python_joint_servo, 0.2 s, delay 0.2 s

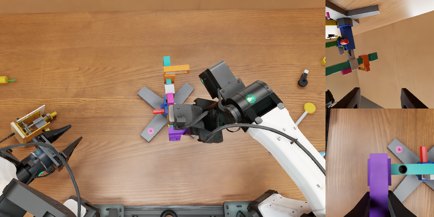R joints 31 82 77 -72 -27 -56, 209 -34 224, -3 50 -87, 100 4 -1, 17. L joints 55 81 38 -71 73 -55, 217 278 168, 70 -66 -27, 71 69 17, 43. Camera 21 36 913, 34 -1 -94, -2 -100 0
right.servo_j([0.537, 1.428, 1.342, -1.253, -0.468, -0.985])
right.gripper.move(0.017)
left.servo_j([0.960, 1.413, 0.670, -1.246, 1.267, -0.953])
left.gripper.move(0.043)

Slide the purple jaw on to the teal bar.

right.servo_j([0.530, 1.437, 1.343, -1.256, -0.471, -0.995])
right.gripper.move(0.000)
